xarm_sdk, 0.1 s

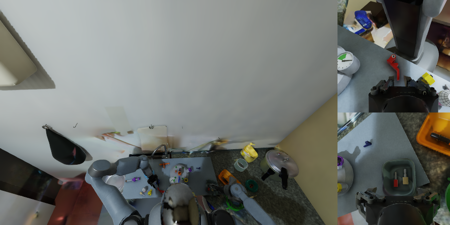R 233 -335 91, 27 29 -92, -39 -84 -38, 103. L 281 128 55, -43 -34 -84, -53 85 -7, 25. Camera -41 38 1313, 70 -3 -72, -5 -100 -1
right.set_servo_cartesian([232.9, -334.7, 90.6, -157.4, -6.4, -27.9])
right.set_gripper_position(850)
left.set_servo_cartesian([281.3, 128.1, 55.4, -175.0, -32.7, -150.9])
left.set_gripper_position(209)

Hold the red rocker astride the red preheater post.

right.set_servo_cartesian([233.0, -334.8, 90.7, -157.4, -6.3, -27.8])
left.set_servo_cartesian([279.9, 126.7, 51.7, -175.1, -32.7, -150.8])
left.set_gripper_position(167)
